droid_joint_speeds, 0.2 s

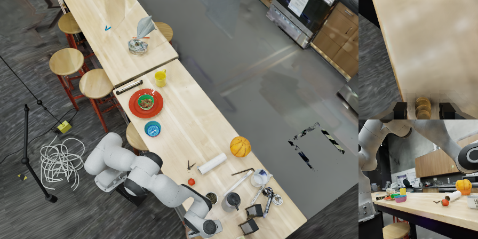R joints -81 48 -3 -95 3 142 -95, 74 -671 21, -1 1 -100, 82 -57 -1, 33. Camera -101 -624 1684, 35 29 -89, 64 -77 0

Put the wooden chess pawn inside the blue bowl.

[-0.02, -0.01, 0.03, -0.02, 0.02, 0.04, -0.02, 0.64]
